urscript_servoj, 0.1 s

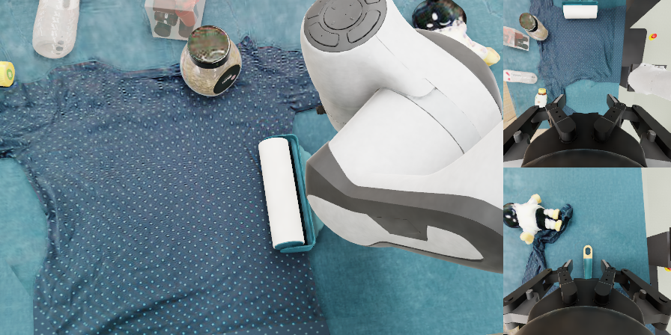R joints 28 -8 -13 -156 -30 141 82, 373 -196 125, 2 -29 -96, -100 -3 -1, 59. L joints 0 -40 1 -153 0 113 44, 330 254 307, -1 -2 -100, -100 -4 1, 85. Camera 78 -3 848, 37 -3 -93, -8 -100 0
servoj([0.4824, -0.1432, -0.2345, -2.7299, -0.5232, 2.4612, 1.4379]) # right
rq_move(77) # right
servoj([-0.0017, -0.7004, 0.0171, -2.6750, -0.0073, 1.9638, 0.7689]) # left
rq_move(0) # left

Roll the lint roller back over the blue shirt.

servoj([0.4798, -0.1855, -0.2353, -2.7282, -0.5028, 2.4126, 1.4056]) # right
